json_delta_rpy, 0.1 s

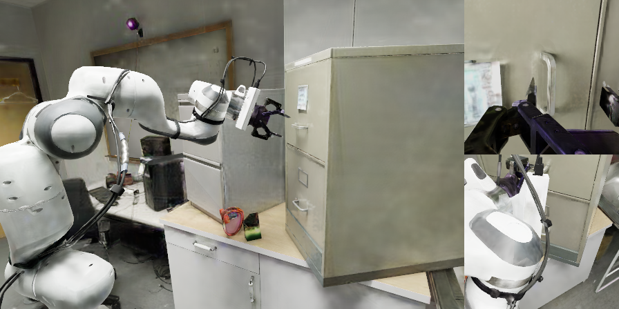R 669 -246 541, 60 -69 -41, -26 31 -91, 70. Camera -170 -598 659, 80 55 -23, 56 -83 -5

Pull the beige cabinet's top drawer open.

{"arm": {"position": {"x": 3.8, "y": -3.8, "z": -1.9}}}
